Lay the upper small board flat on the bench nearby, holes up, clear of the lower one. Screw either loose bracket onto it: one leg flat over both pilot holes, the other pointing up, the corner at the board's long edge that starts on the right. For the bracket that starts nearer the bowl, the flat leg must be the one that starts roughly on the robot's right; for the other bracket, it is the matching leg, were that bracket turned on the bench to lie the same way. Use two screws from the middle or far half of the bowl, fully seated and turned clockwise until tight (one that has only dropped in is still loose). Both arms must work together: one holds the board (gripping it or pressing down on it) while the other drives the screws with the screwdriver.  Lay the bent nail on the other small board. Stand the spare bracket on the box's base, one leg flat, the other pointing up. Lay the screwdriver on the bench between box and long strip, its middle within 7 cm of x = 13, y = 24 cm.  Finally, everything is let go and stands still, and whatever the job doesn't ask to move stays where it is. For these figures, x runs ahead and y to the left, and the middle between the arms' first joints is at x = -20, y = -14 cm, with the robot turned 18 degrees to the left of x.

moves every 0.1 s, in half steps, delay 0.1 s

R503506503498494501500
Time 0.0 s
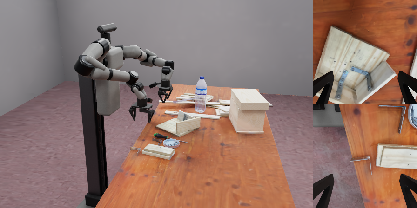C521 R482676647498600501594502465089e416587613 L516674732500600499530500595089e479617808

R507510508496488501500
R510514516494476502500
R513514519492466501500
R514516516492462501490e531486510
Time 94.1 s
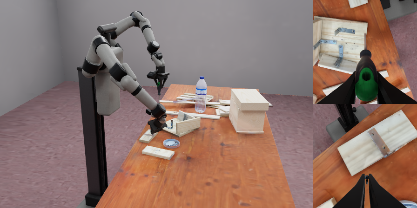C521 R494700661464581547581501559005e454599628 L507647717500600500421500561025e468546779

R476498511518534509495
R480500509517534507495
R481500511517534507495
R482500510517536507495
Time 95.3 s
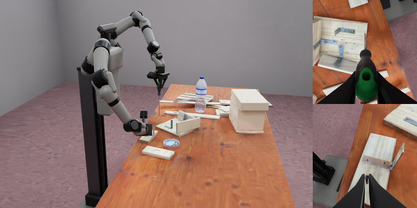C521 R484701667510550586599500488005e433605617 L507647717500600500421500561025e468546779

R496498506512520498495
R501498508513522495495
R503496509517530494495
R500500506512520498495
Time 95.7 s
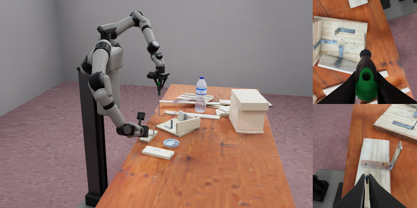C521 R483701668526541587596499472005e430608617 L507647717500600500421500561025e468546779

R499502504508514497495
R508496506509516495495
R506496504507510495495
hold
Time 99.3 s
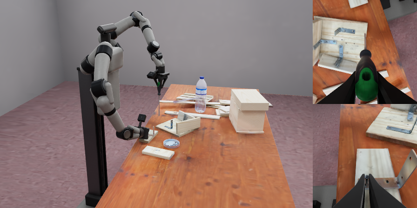C521 R487706679534535587593500463005e432617619 L507647717500600500421500561025e468546779

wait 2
R497496499
R497490497
R501490496
R501494496
R499500496
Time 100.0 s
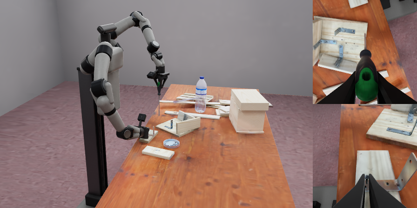C521 R487706679534535587593500464005e432617619 L507647717500600500421500561025e468546779

R495504498
R495506498
R497506499
R499506498
R501506496
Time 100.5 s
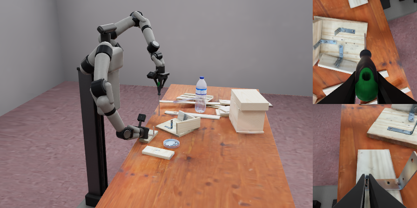C521 R486706679534536587593500464005e432617619 L507647717500600500421500561025e468546779

hold
hold
hold
hold
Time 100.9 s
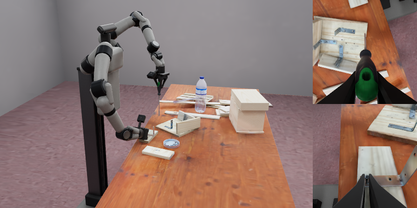C521 R486707679534536587593500464005e432618619 L507647717500600500421500561025e468546779

R503490501
R507482502
R506486498
R504492494
R497504492
R496506495
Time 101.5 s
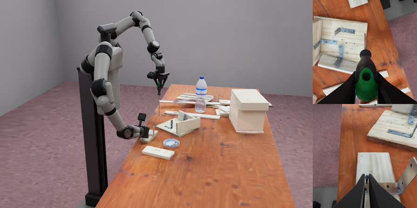C521 R487705680534535588593499464005e432617619 L507647717500600500421500561025e468546779

R496508495
R499510496
R501508496
R499508496
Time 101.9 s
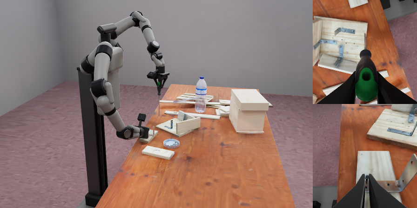C521 R486706679534535587593500464005e432617619 L507647717500600500421500561025e468546779

hold
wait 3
R502494495
R504488494
R504490494
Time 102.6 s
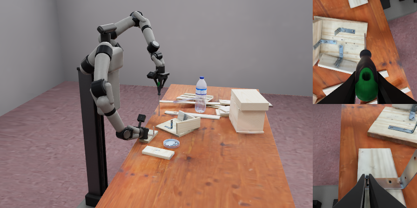C521 R486707679534536587593500464005e432618619 L507647717500600500421500561025e468546779

R504492494
R501498496
R497502497
R497506499
R497508499
R500506500
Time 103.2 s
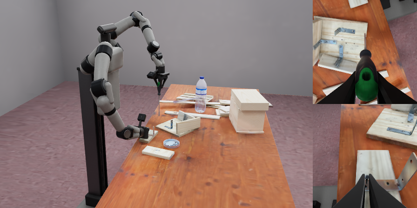C521 R486706679534535587593500464005e432617619 L507647717500600500421500561025e468546779

R497508499
R498504501
hold
hold
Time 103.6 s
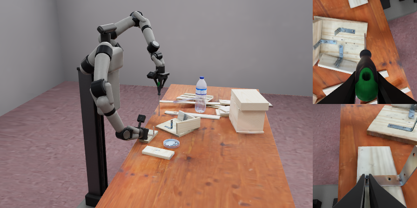C521 R486707679534536587593500463005e432617619 L507647717500600500421500561025e468546779

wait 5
R503492501
R504484501
R501488497
R502492495
R495504493
R495506498
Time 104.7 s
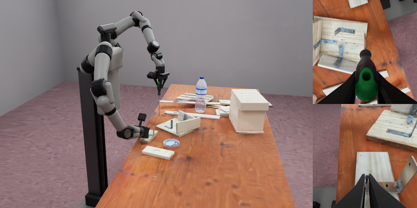C521 R487705680534535587593499464005e432617619 L507647717500600500421500561025e468546779

R495508498
R497508497
R497510497
R495510498
R496506501
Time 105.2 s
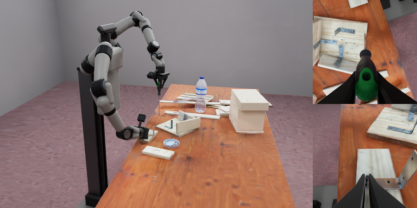C521 R486707679534536587593500463005e432617619 L507647717500600500421500561025e468546779

hold
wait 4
R499504498
R499504498
R500506500
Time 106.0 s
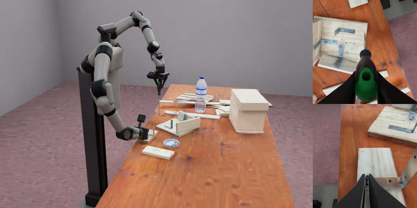C521 R486707679534535587593500464005e432618619 L507647717500600500421500561025e468546779

R500506500
R500500500
R500500500
hold
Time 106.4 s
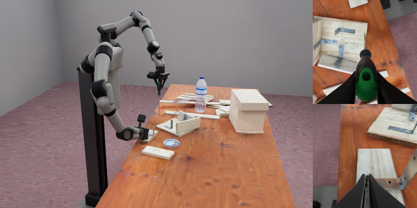C521 R486707679534535587593500464005e432618619 L507647717500600500421500561025e468546779

hold
R500492494
R499482490
R500484489
R500494487
R496502495
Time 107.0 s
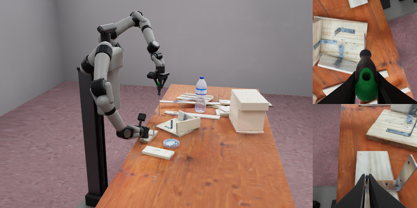C521 R487705679534535587593499464005e432617619 L507647717500600500421500561025e468546779

R494506500
R494508500
R497508499
R497508499
R498504501
hold
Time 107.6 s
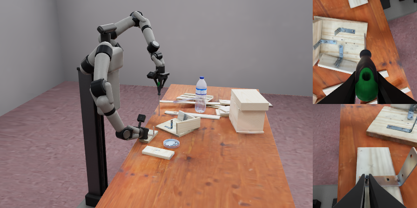C521 R486707678534536587593500463005e431617619 L507647717500600500421500561025e468546779

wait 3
R498494501
R500484500
R503486497
R501492496
R498502494
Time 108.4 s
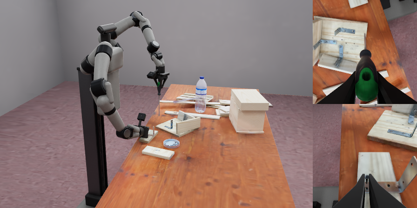C521 R486705680534535587593499464005e432617619 L507647717500600500421500561025e468546779

R494506496
R495508498
R499508496
R499508496
R499506498
hold
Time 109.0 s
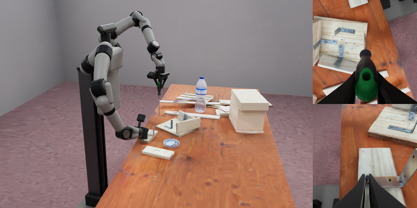C521 R485707679534536587593500463005e431617619 L507647717500600500421500561025e468546779

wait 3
R504492499
R506482498
R507486495
R506492494
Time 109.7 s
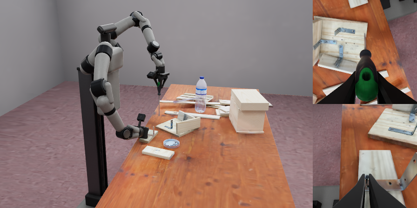C521 R486705680534535587593499464005e432617619 L507647717500600500421500561025e468546779

R498502494
R496506495
R496508495
R499508496
R499506496
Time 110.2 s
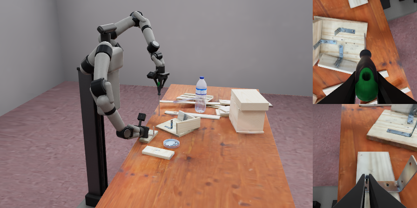C521 R486706679534535587593500464005e432617619 L507647717500600500421500561025e468546779

R499504498
hold
hold
hold
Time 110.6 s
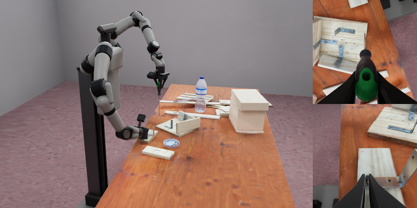C521 R486707679534536587593500463005e432617619 L507647717500600500421500561025e468546779

hold
R500502500
R498504501
R500504500
R502502499
R502502499
R502504499
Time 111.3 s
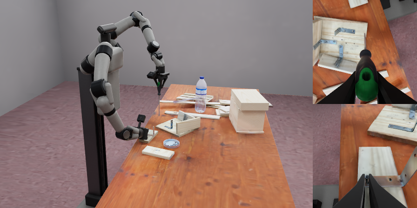C521 R485707679534536587593500463005e432618619 L507647717500600500421500561025e468546779

hold
R500500500
R500500500
hold
